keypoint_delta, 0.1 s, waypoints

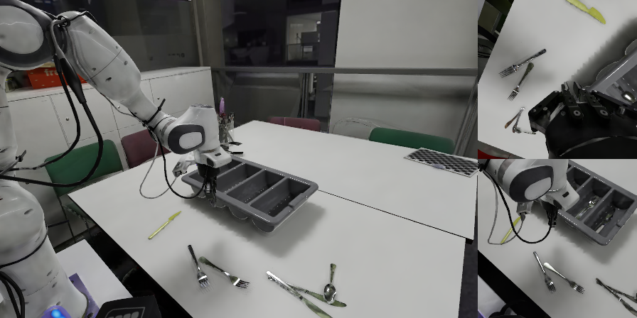R -124 505 742, -1 100 -1, 3 1 100, 20. Camera 639, -3 42 91, 100 6 0

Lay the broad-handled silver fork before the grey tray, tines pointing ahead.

R512512430494501509511500497
